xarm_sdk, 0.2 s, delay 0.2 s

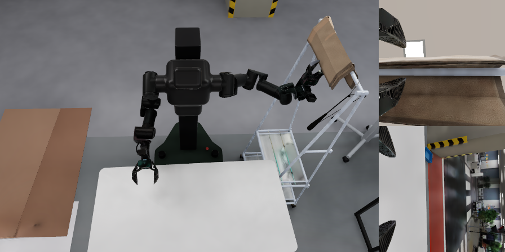R 482 -260 157, 96 5 -28, 4 -100 -4, 94. L -15 738 671, -2 21 98, -6 98 -21, 53. Camera 1156 -12 1692, -59 1 -81, 2 100 0
right.set_servo_cartesian([481.6, -260.0, 157.4, -172.5, -73.6, -4.8])
right.set_gripper_position(850)
left.set_servo_cartesian([-15.5, 738.4, 671.3, -12.0, -0.2, 3.4])
left.set_gripper_position(474)

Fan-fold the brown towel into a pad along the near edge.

left.set_servo_cartesian([-9.4, 739.8, 674.7, -12.0, -0.2, 3.4])
left.set_gripper_position(481)
